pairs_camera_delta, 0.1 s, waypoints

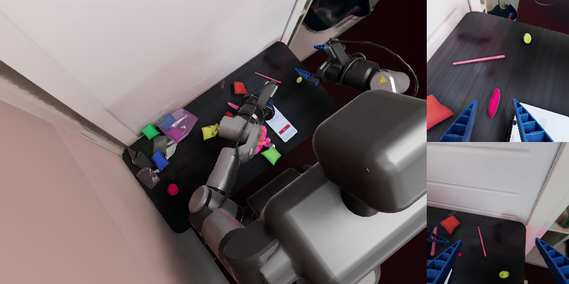R 315 -276 1112, -64 -41 65, 63 -76 15, 101. L 187 -158 1233, 38 -48 79, 86 51 -10, 47. Camera 1243, 0 -16 -99

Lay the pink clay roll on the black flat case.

L: position x=+4 y=-2 z=+40 rotation rx=-2.7 ry=-2.1 rz=+0.6 grip=-12
